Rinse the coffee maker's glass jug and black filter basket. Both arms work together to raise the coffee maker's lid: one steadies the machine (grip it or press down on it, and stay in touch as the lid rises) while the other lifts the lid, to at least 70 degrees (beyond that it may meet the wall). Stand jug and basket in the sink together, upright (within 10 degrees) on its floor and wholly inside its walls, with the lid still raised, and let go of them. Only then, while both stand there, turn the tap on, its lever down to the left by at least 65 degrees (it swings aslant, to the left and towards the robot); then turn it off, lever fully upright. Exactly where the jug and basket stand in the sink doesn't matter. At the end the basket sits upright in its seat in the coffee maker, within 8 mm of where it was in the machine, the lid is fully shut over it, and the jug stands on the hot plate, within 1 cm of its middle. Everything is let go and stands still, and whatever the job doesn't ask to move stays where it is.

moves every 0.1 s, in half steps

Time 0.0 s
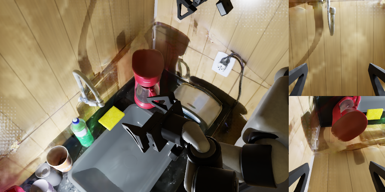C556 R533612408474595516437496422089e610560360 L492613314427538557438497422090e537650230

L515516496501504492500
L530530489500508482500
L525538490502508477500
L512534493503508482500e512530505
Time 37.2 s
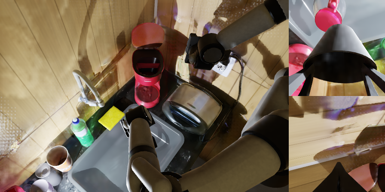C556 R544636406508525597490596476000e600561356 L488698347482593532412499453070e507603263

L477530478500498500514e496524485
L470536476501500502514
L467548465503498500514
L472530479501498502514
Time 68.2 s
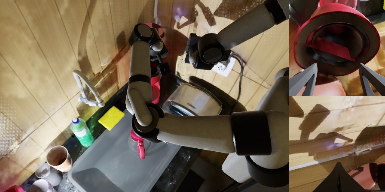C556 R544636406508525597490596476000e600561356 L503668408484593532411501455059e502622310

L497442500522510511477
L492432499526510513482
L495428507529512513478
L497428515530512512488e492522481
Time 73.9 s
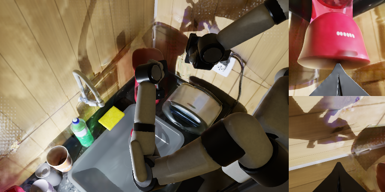C556 R544636406508525596490596476000e600561356 L503674398483575564403499475000e502651287

L500524497
L499524496
L500524497
L500524497
L499502480496500495514
L499480464497502497506
L489480465497506500506
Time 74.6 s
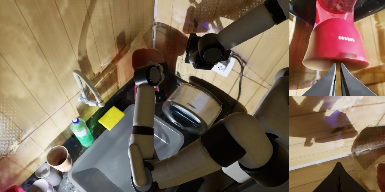C556 R544636406508525597490596476000e600561356 L504673393486577562403501477006e501650285

L479484478500508503500
L479500481494512499508
L481510477490514498507
L479524471482516500512e489466496
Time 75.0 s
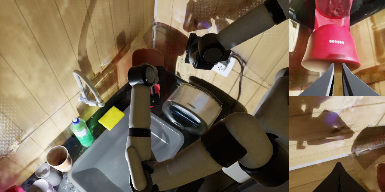C556 R544636406508525597490596476000e600561356 L500674388492580559401500486013e500648283

L477532465474518500509e488458502
L476540458468520503513
L477546459470518501509
L490552462472516500512e495462507
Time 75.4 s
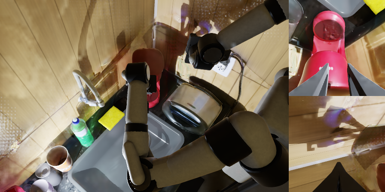C556 R544636406508525597490596476000e600561356 L496683379497591541400497500029e499642284

L496556460472514500508e493438501
L483532470481508502500
L477528472485506504509
L488542466484508503509
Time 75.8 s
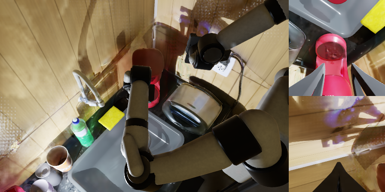C556 R544636406508525597490596476000e600561356 L494691373498596528400496507038e498634284

L495556455480508498505e501458502
L490556454484504500508e501460494
L483544457490502503508
L487544462494502502505
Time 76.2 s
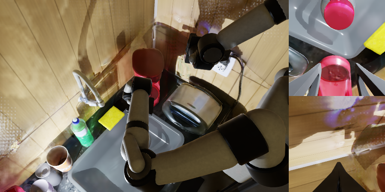C556 R544636406508525597490596476000e600561356 L493704363499599516401498512050e498629283

L494532474
L499536467e503478487
L500546462502498499500e504474479
L491552448
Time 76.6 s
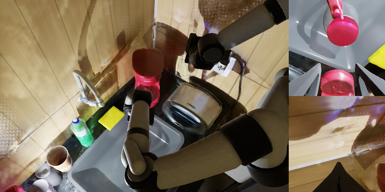C556 R544636406508525597490596476000e600561356 L494713355501599514401499512050e499626279

L489528470
L497532471507494499500
L504544463514492499500e508484462
L506558441512490498500e511480457
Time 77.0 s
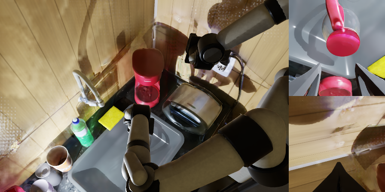C556 R544636406508525597490596476000e600561356 L494719350500598521400498509050e500626274

L493532457506492501500
L488516476514492501500
L496520480518492500500
L502532462514492499500e511486473
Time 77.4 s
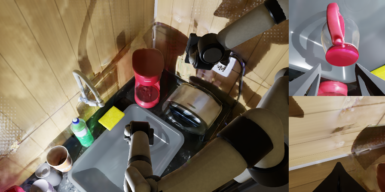C556 R544636406508525597490596476000e600561356 L494726341499595530400499502050e502624266

L507532464510492500500e509484485
L495514481508494501500
L483500498513496503500
L492506491508496501500
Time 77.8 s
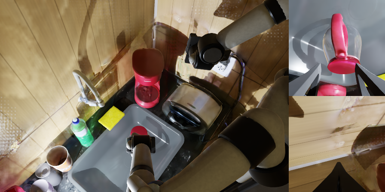C556 R544636406508525597490596476000e600561356 L495729337498593536400499498050e503622263

L499512483507496499500e504488499
L501510489507496499500e501486504
L495508491506496501500
L490500503510498502500
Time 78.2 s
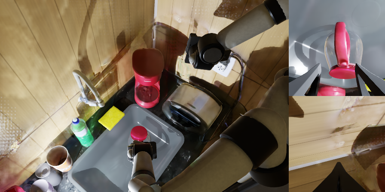C556 R544636406508525597490596476000e600561356 L496732334499592540400501496050e504621262

L493502498507498502500
L494504492
L496504498e499492508
Le499492511
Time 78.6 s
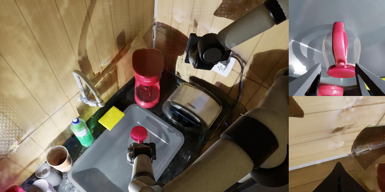C556 R544636406508525596490596476000e600561356 L496733332498591541400500495050e504620262

L495498504
L496494508
hold
hold
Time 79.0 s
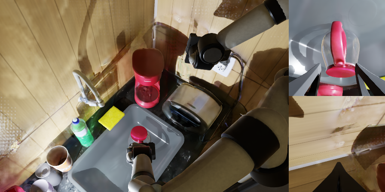C556 R544636406508525596490596476000e600561356 L495732333497591541400499495050e504620262

hold
hold
hold
hold
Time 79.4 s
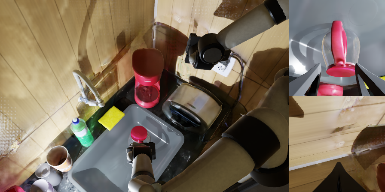C556 R544636406508525596490596476000e600561356 L495732333497591542400499495050e504620263

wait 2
L500524500
L500548500
L506560498499500498496
L510552500500502497495
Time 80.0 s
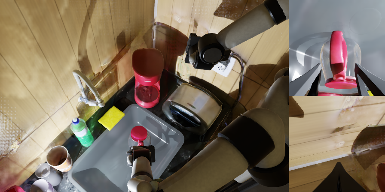C556 R544636406508525596490596476000e600561356 L495741332498591541400500495047e503625266

L505538503e494518528
L501520504e496502529
L502514506
L496514508
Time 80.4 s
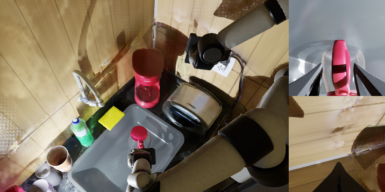C556 R544636406508525596490596476000e600561356 L495746333498591541400500495046e503627270

L497516505
L503518500e496504521
L504516502e497502525
L501512504
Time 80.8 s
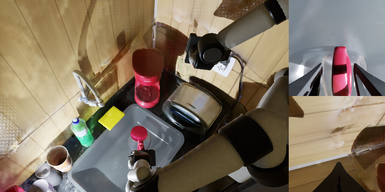C556 R544636406508525596490596476000e600561356 L496750332499591541400501496046e502629273

L496510508
L498508504
L500504500500500500460
L501502502500500500460e499496511
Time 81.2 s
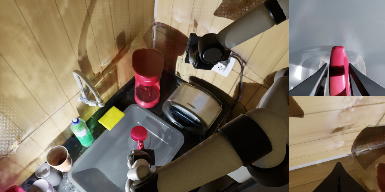C556 R544636406508525596490596476000e600561356 L495750333498591542400500495027e502630274

L501502502500500500469e499496511
L500500503498500501478
L498500501498500501478
L500502497498500501478
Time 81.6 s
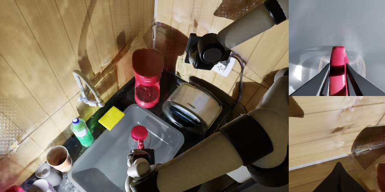C556 R544636406508525596490596476000e600561356 L495750333498591541400500495022e502629275

hold
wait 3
L501468502
L503436500
L495402504
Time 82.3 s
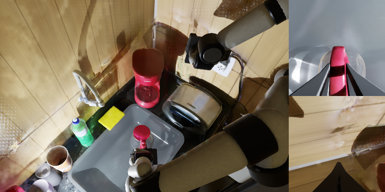C556 R544636406508525596490596476000e600561356 L498744332499592540400501496022e503623273

L482384507
L482378507
L491382505
L495392519503494500490
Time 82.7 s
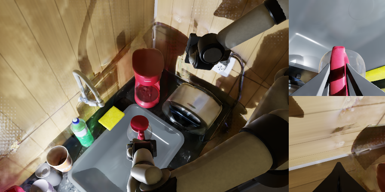C556 R544636406508525596490596476000e600561356 L496722333497592540400500494022e506608267

L499398537503488500490
L505436560503484500490
L504470571504482502490e490508513
L508492561503486500490e484522518
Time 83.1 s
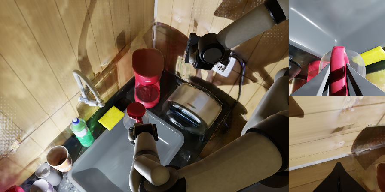C556 R544636406508525596490596476000e600561356 L495711344491591541402498482022e507603267

L520502543502490496490
L512502524500494497490
L507496528
L504490530
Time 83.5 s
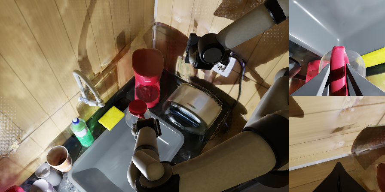C556 R544636406508525596490596476000e600561356 L498712348491591539402499478022e505606269

L507492531
L505496525
L502496522
L501494520
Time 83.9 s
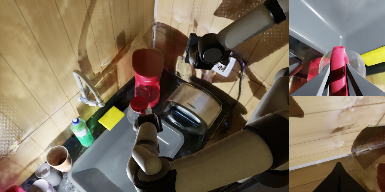C556 R544636406508525596490596476000e600561356 L499712352491591540402500479022e504607272

L502494522
L502494522
L500494516
L498494510
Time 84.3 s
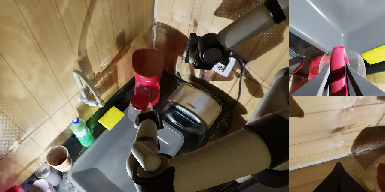C556 R544636406508525596490596476000e600561356 L500712354491591540402500479022e504607273

L497494505
L498494507
L497494505
L498496504
hold
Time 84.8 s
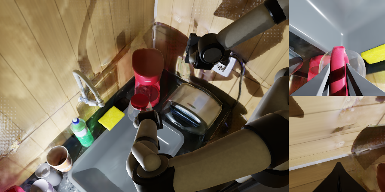C556 R544636406508525596490596476000e600561356 L500712355491591540402499479022e504608274

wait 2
L505502522502498499490
L513506541
L520508553502500499490
L525512549
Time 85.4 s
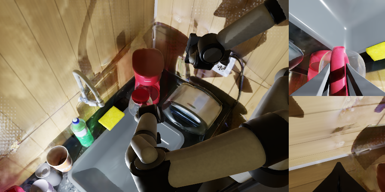C556 R544636406508525596490596476000e600561356 L501712363491591541403501477022e502610278

L521514545
L517514543
L520508546e493532529
L521504550e494532531
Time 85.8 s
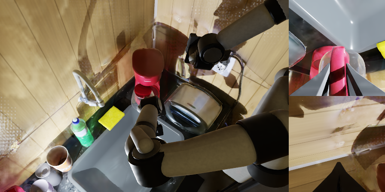C556 R544636406508525596490596476000e600561356 L504714372491591541403501477022e501615285

L522504549
L520506540
L517502533
L513502525
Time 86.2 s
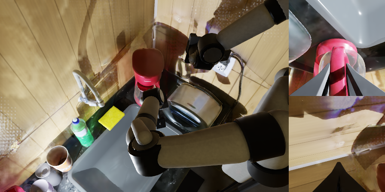C556 R544636406508525596490596476000e600561356 L507714380491591541403501477022e501619291

L509504521
L510504518
L508502516
L509502514
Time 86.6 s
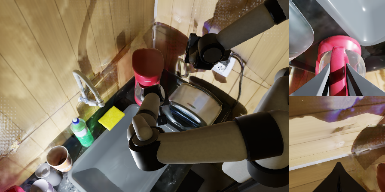C556 R544636406508525596490596476000e600561356 L508714384491591541403501477022e501620294

L507506512
L507508512
L506508511
L505506506499502498528e498514501
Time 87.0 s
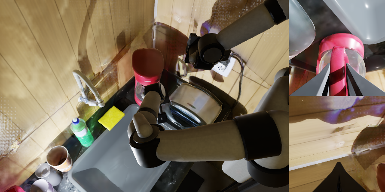C556 R544636406508525596490596476000e600561356 L509715386491591541403501477024e501621296

L504506499499502498528e497512497
L502506496500500500524
L505510491497500500506
L505510491
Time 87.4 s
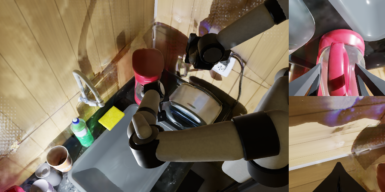C556 R544636406508525596490596476000e600561356 L508714388492590542403502477049e501622296

L505510491
L504508492
L503506495
hold
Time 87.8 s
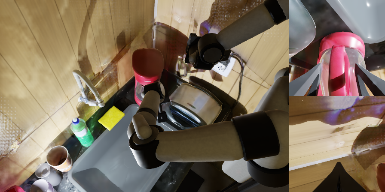C556 R544636406508525596490596476000e600561356 L509715387492591542403502477049e501622295

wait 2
L505478478
L507456458
L501444448
L492440449
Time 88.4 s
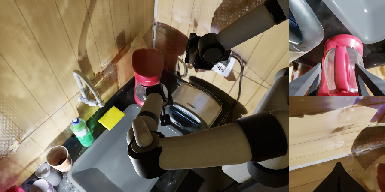C556 R544636406508525596490596476000e600561356 L512707379493591541402502478049e500616289

L494464471
L494488492e500496484
L494498502e498508494
hold
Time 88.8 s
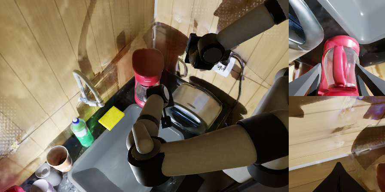C556 R544636406508525596490596476000e600561356 L512705376492591541403502478049e501614285

L497496503
L495496504
L497496503
hold
hold
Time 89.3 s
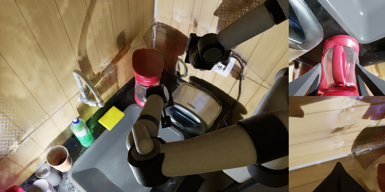C556 R544636406508525596490596476000e600561356 L511704376492591541403502477049e501614285

hold
hold
hold
hold
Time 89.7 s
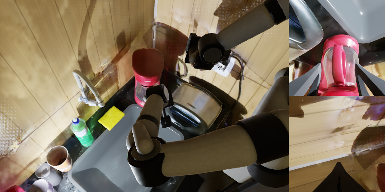C556 R544636406508525596490596476000e600561356 L511704376492591541403502477049e501614285

hold
hold
hold
hold
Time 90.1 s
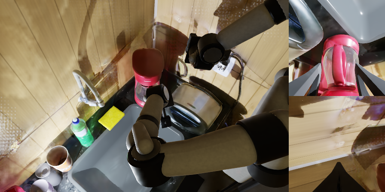C556 R544636406508525596490596476000e600561356 L511704376492591541403502477049e501614285

hold
hold
hold
hold
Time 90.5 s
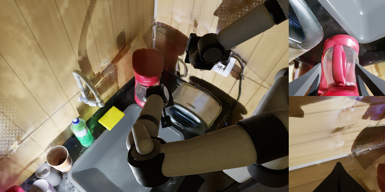C556 R544636406508525596490596476000e600561356 L511704376492591541403502477049e501614285

done
